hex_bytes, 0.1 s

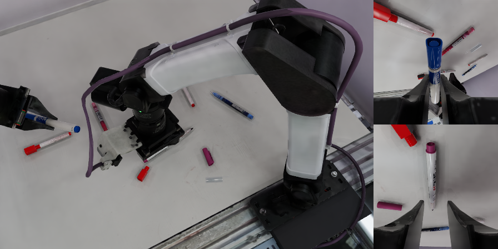R -45 680 369, -1 100 2, -62 -3 79, 34. L -293 623 372, 34 92 21, 28 -31 91, 14. Camera 718, 0 86 50, 100 0 0

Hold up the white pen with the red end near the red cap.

7FB7FC80280080080099B85E85D80B81B85D72BFFF
